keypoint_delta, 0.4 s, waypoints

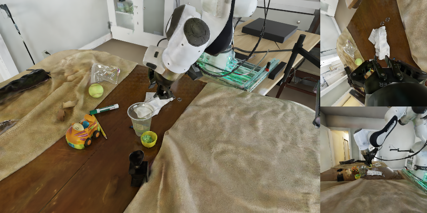R -20 471 652, -32 83 45, 47 55 -69, 37. Camera 605, 0 64 77, 100 -1 0

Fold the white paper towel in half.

R479470557524538463539515447
